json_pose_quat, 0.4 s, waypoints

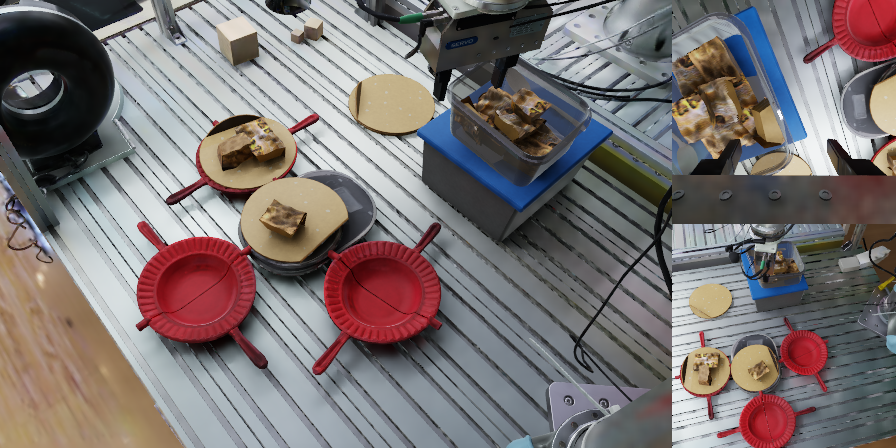R 469 -123 231, 0 -1 -100, 35 94 -1, 76. Camera 141 399 729, 44 -39 -81, -65 -76 2
{"arm": {"position": [0.469, -0.123, 0.231], "rotation": [0.001, 0.179, 0.984, -0.004], "gripper": 0.076}}

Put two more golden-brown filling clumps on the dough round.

{"arm": {"position": [0.440, -0.178, 0.232], "rotation": [0.000, 0.046, 0.999, -0.003], "gripper": 0.078}}
